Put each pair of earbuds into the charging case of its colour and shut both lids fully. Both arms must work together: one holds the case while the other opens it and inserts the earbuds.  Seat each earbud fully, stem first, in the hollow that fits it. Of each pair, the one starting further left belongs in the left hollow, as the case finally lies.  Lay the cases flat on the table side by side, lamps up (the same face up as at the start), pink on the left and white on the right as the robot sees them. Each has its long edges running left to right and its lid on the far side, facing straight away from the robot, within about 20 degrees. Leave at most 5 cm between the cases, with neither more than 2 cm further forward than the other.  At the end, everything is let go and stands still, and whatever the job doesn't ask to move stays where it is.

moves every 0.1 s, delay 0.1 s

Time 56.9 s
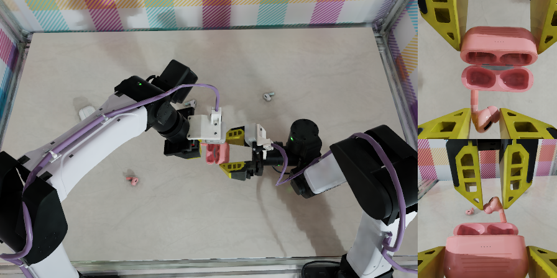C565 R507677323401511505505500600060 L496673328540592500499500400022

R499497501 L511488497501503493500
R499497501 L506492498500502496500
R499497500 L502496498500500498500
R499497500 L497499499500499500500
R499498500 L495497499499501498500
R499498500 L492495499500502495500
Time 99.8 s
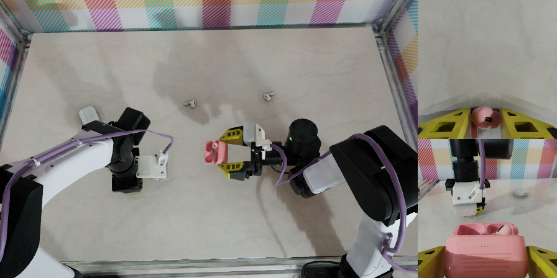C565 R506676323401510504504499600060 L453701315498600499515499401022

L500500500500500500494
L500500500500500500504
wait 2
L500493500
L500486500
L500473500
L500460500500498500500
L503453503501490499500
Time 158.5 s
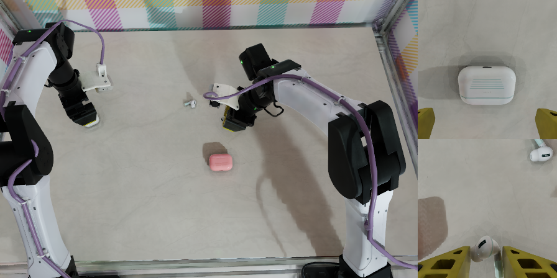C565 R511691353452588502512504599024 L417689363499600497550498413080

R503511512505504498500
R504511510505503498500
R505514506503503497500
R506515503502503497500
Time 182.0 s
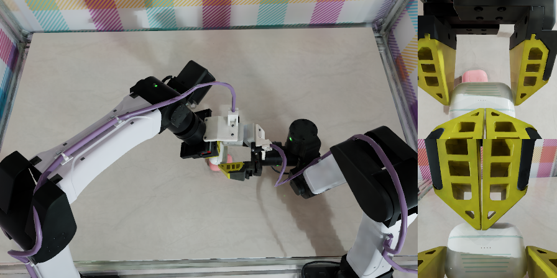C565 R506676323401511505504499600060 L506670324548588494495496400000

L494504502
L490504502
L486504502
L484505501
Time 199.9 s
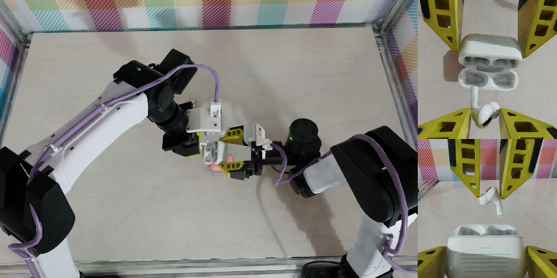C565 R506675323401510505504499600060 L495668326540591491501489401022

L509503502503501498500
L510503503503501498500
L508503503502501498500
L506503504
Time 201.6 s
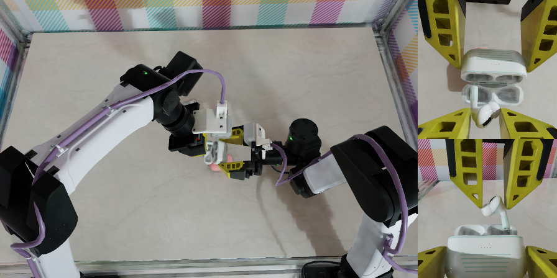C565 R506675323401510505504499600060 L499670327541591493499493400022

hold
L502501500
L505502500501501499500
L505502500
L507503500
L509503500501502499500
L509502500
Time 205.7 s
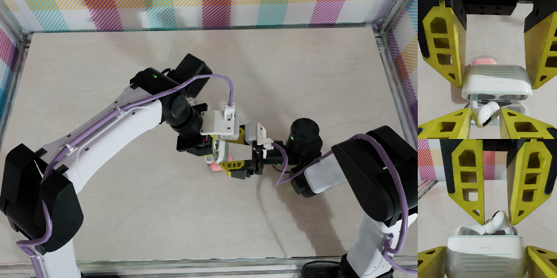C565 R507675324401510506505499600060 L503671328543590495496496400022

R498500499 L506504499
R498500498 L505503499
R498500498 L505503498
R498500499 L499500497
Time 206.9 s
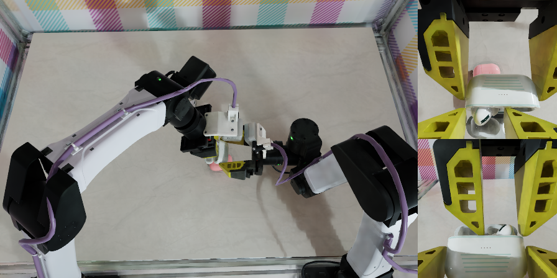C565 R507676324401510505505499600060 L505673328544590496495498400029

L498498498
L498499498
L499498499
L499498499
L499498499
R501499501 L494495500
L489492501
L480485502
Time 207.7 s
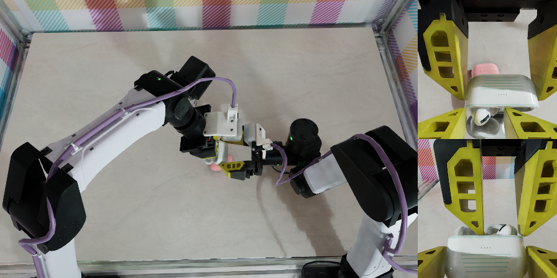C565 R506676323401510505505499600060 L505673328544590494495496400029

R501499501 L471479504
R501499502 L463478512502498501500
R502500502 L459477521504495501500
R502500501 L466488531505493502511
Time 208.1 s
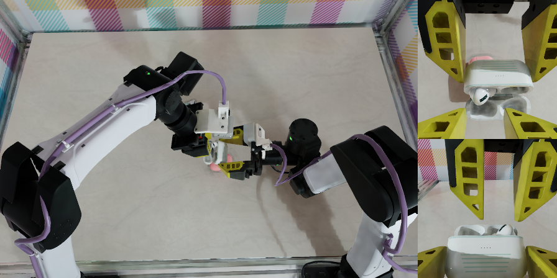C565 R506675323401510504504499600060 L500671329546588491495493400029

R502500501 L475500536505491502511
R502500501 L483510540504490502507
R502500501 L488513531503493503500
L489522536502491503500
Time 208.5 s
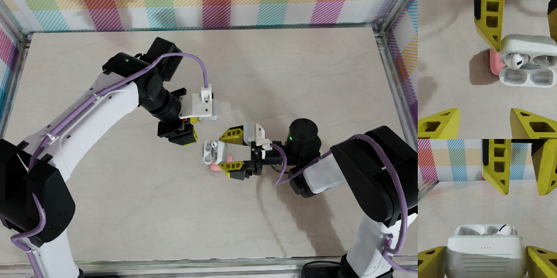C565 R506675323401510504504498600060 L494668336548588496501495400039

L489524541502490503500
L488525550503488502500
L488519542504489502500
R507500492 L488520541503489502500
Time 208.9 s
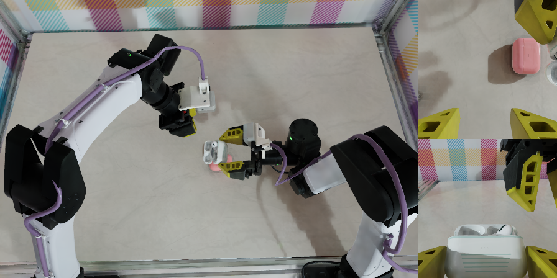C565 R506675323401510504504498600060 L492676346548588498507494400040

R514501485 L489520543503489502500
R519500480 L489523548503488502500
R516496483 L487523540502489503500
R513491484504498501490 L486520535502490503500
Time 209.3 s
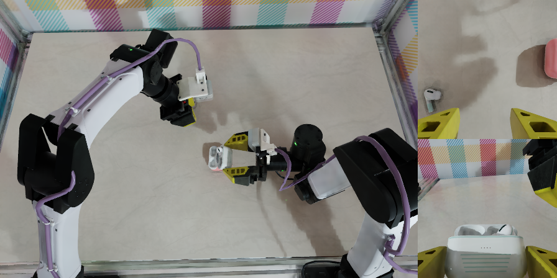C565 R510677320401512506507502600060 L491681355549587502514495401040

R511492484504497501490 L488516532503491503500
R512494483504497501490 L489514532503491503500
R511495484504497501490 L488515529502491503500
R509496486504497501490 L487515526502492504500
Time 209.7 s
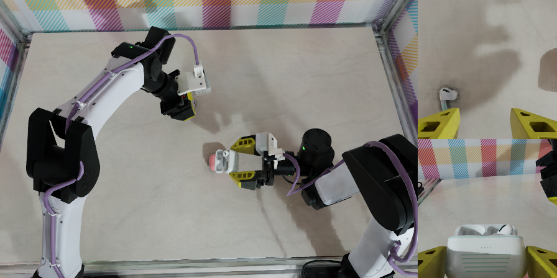C565 R513676318401511507507502600060 L490684361550587505517495402040

R507494487504497501490 L487514524502492504500
R507494488504497501490 L487513523502493504500
R507494488504497501490 L487513522502493504500
R507495488504497501490 L487513522502493504500
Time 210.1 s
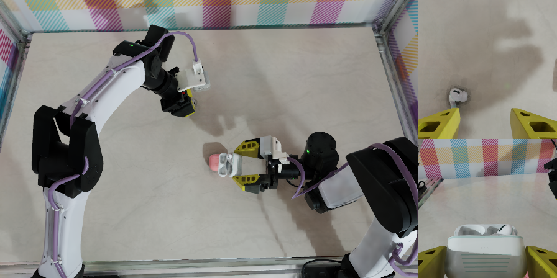C565 R515676316401511507507502600060 L490686365550587506520495402040

R506496488503497501490 L487514521502493504500
R505496490503497501490 L487512518502493504500
R503495491503497501490 L487511516501493504500
R503495493504498501490 L487509515502494504500
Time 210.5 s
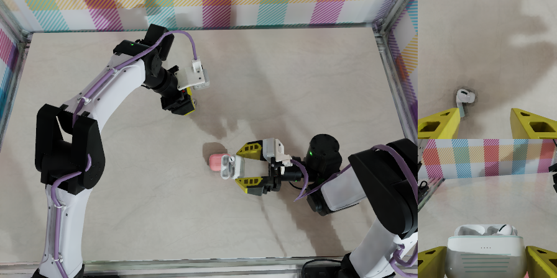C565 R516676314401511506507502600060 L489687367550586507521495402040

R503495493503498501490 L488509514502494504500
R503496493503498500490 L488509514501494504500
R502496494503498500490 L488510513501494504500
R501498496 L488509512501495504500
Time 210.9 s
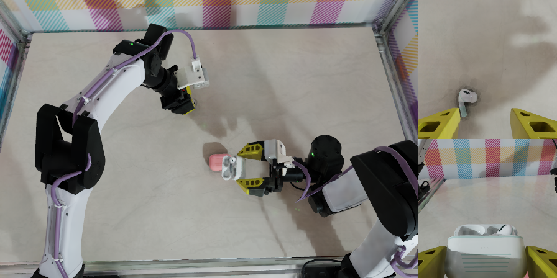C565 R516676314401510506506500600060 L489687368550586507522495403040

R500503497 L490507508501496504500
R500505499 L494504505502498504500
R500504500 L498501503502499503500
R500504500
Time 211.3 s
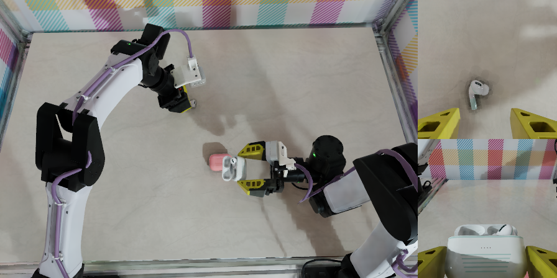C565 R517674313401509505505496600060 L486689370547588510527497404040

R500504500
R500504500 L502499499
R500503500 L502499499
R500502500
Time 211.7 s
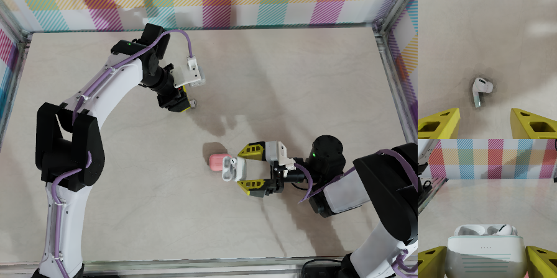C565 R517675313401510505504497600060 L485690371546588511528498404040

R500502500
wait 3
L504506502
L507513505
L507514505
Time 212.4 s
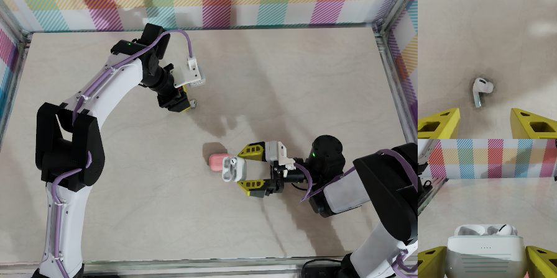C565 R517675312401510505504498600060 L486690371546588511528498404040

L508517503
L508516500
L508514501
L508514500
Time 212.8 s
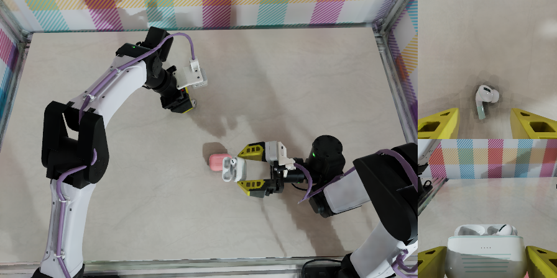C565 R517675312401510505504498600060 L487694373546588511528498404040

L506514499
L505515498
L505515498
L505517497
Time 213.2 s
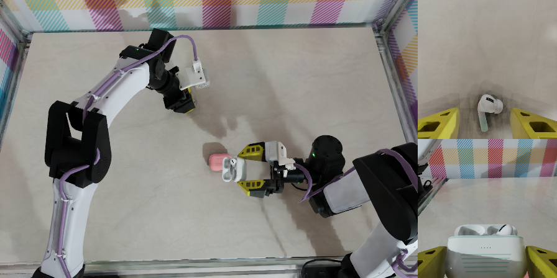C565 R517675312401510505504498600060 L488695374547588512527499404040

L504516496
L503513496
L502510496
L501509495
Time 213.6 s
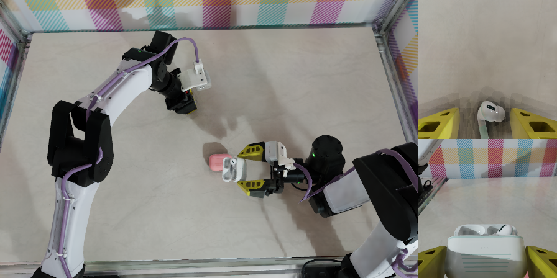C565 R517675312401510505504498600060 L489698374547588513527499404040

L501509495
L501509495
L500509495
L500508495
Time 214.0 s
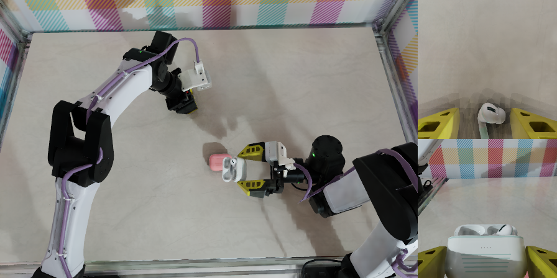C565 R517675312401510505504498600060 L490698374547588513527499404040

L499507496
L499504497
hold
hold
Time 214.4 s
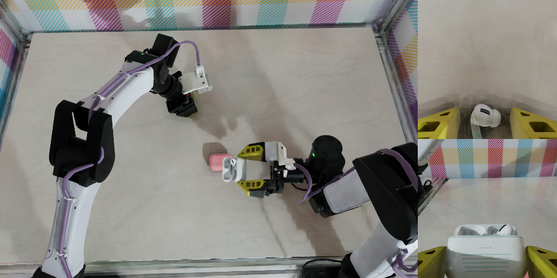C565 R517675312401510505504498600060 L490700373546588511527498404040

hold
L500499499500501500494
L500499499500501500494
L499499499499501500488
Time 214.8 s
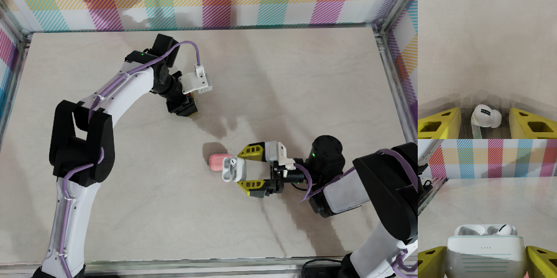C565 R517675312401510505505498600060 L490700373546588511527498404036

L499499499500501500488
L500499499499501500488
L500499499499501500488
L500499499499501500488
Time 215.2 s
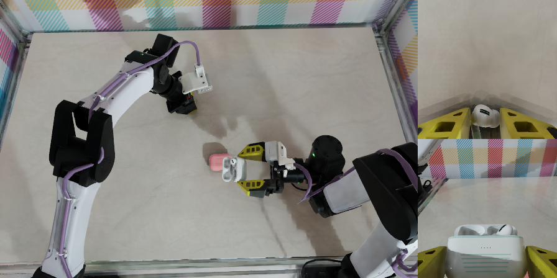C565 R517675312401510505505498600060 L490700373546588511527498404022

L500499501500501499488
L500499501500501499494
L500499501500501499494
L500499501500500499494
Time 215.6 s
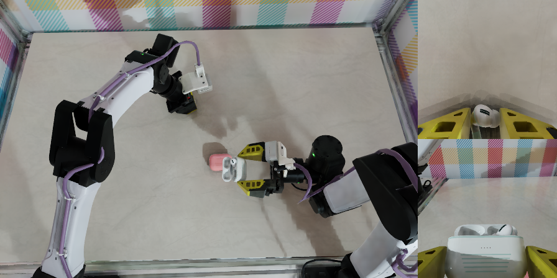C565 R517675312401510505505498600060 L490700373546588511527498404022

L500499500500500499504
hold
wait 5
L501493499
L500486499
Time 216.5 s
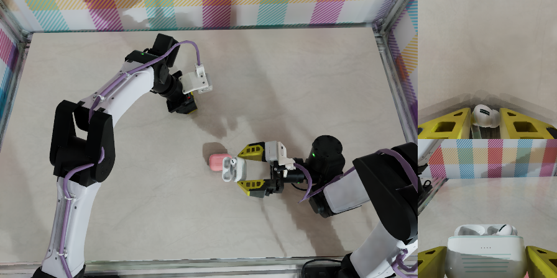C565 R517675312401510505505498600060 L490700373546588511527498404022

L500473499
L500460500500498500500
L499457499497492502500
L497461496493485504500
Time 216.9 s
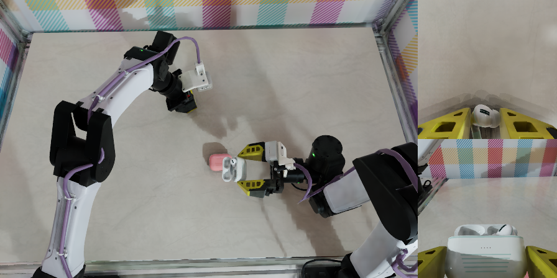C565 R517675312401510505505498600060 L490696373546588510527496404022

L493470491490479506500
L491479488488475508500
L490483487489473510500
L490480490491472510500
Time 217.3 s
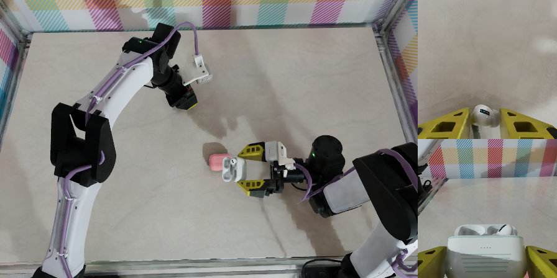C565 R517675312401510505505498600060 L489692371542590506542487410022

L490477492493471510500
L489475494494471510500
L489473494495470510500
L489471495497470510500
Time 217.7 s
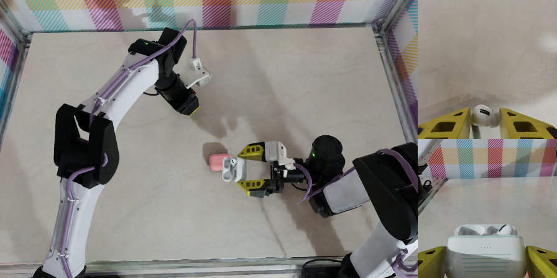C565 R517675312401510505505498600060 L488694367534594502560480423022

L489470495498470510500
L489469495499470511500
L489468495500470511500
L488468495501470511500
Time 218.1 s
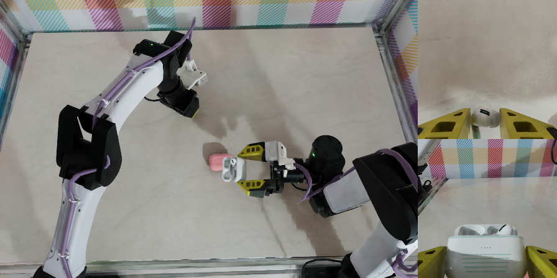C565 R517675312401510505505498600060 L486695364524597500581480445022

L488468495502470511500
L487467496503469511500
L486469495504469512500
L486471494504469513500
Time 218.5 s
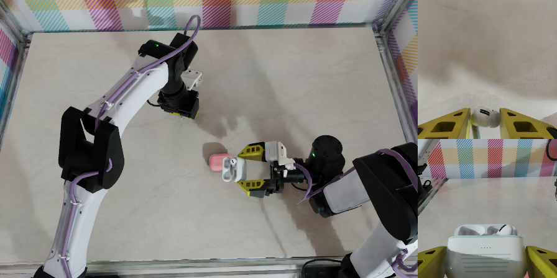C565 R517675312401510505505498600060 L485694361516599500594485468022

L485472493505469513500
L484473492505469513500
L483473492506469513500
L482474491506469513500
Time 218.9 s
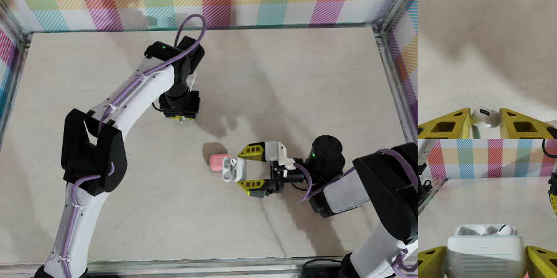C565 R517675312401510505505498600060 L484693358507600501600493494022

L481476489507469514500
L481476489508469514500
L481476489509469514500
L481475491510470514500
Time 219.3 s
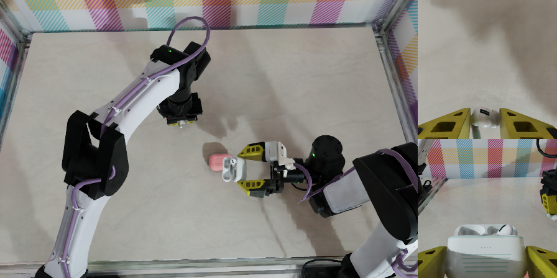C565 R517675312401510505505498600060 L482693355498600501599502517022

L480475491511470514500
L480475490512470514500
L479475490513470515500
L480475490515470515500
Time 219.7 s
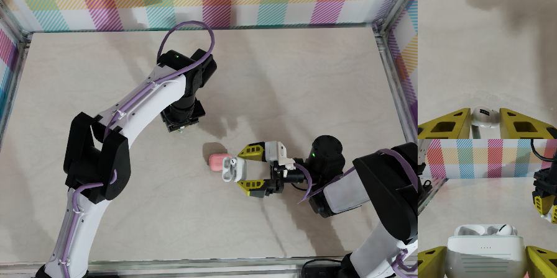C565 R517675312401510505505498600060 L480693351487599502589510544022

L479475491516471514500
L478475490517471514500
L478474492519471514500
L479475493520472513500
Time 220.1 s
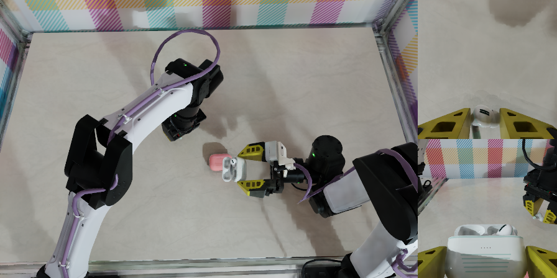C565 R517675313401510505505498600060 L478694347476597504574515566022

L480476493521473513500
L480477494522473513500
L481483496524474512500
L481489497525475511500
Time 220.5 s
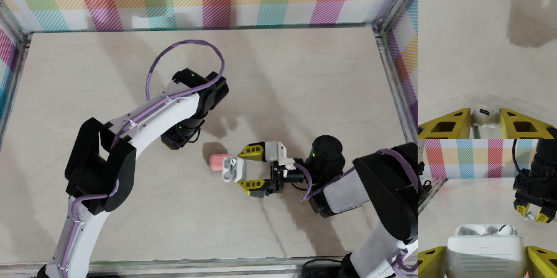C565 R517675313401510505505498600060 L476695342465594507554514583022

L484493501522482509500
L489493508519489506500
L493490513516494504500
L493489513514496504500
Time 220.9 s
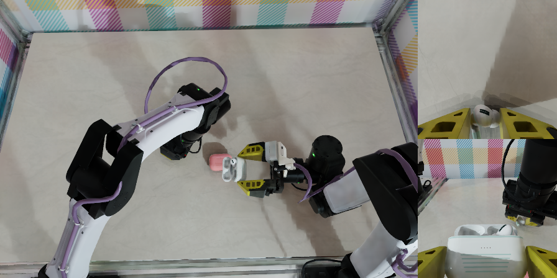C565 R517675313401510505505498600060 L473699339458590509540509591022

L493489511512498504500
L491490509511498505500
L491493508509499505500
L492496508509499505500
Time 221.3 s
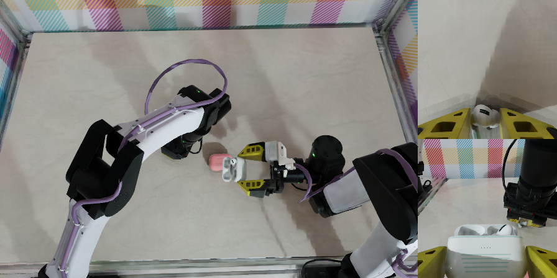C565 R517675313401510505505498600060 L474700340458590512538505592022

L492498507508499504500
L492498507508499504500
L492498507507498504500
L493498506507498504500
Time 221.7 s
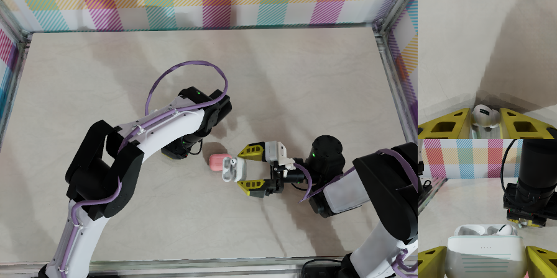C565 R517675313401510505505498600060 L474700340458589514539504592022

L493498506506498504500
L493498506506499504500
L493498506506499504500
L493498505505499503500
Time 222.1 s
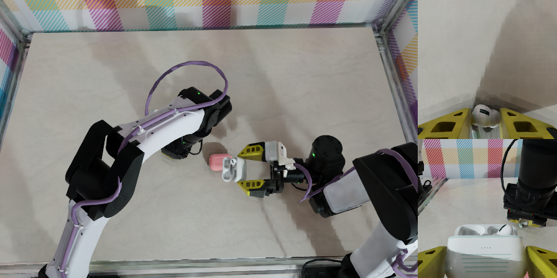C565 R517675313401510505505498600060 L473700341457589515538503592022

L495498503504499503500
L495498502503499502500
L496498502
L496498502
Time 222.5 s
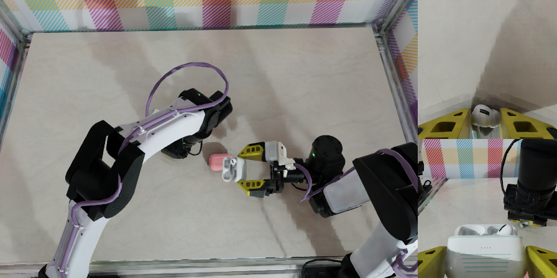C565 R517675313401510505505498600060 L473700341456588517538501593022

L496497502502499501519
L496496502502500501519
L500486500502500501512
L503476498
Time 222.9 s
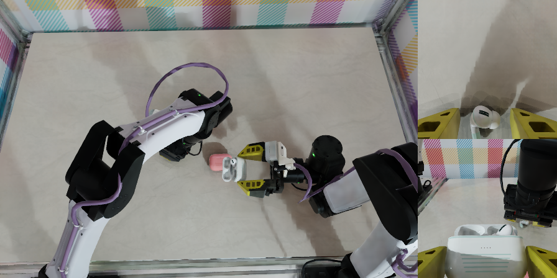C565 R517675313401510505505498600060 L473700341455588518538500593039

L507466497
L508457496
L507453494496503501500
L502454490491507501500
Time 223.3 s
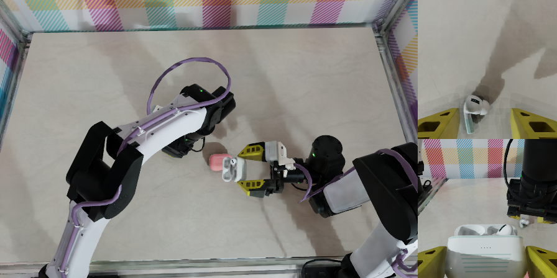C565 R517675313401510505505498600060 L475696343456588519537498593039

L496458489485512501500
L491464488481517501500
L490470488479521499500
L488475490478523498500
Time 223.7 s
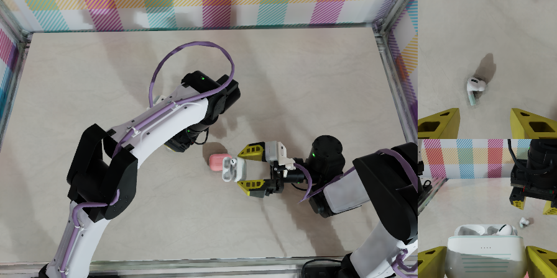C565 R517675313401510505505498600060 L478687342461591516547505588039

L488478491479524496500
L490478492480524495500
L492479492481525493500
L494478493482526492500
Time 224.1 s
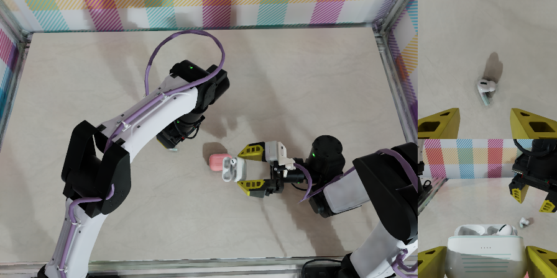C565 R517675313401510505505498600060 L476687342467594506561516577039

L494480493483526491500
L494480493484526490500
L494481493486527489500
L495481493487527488500
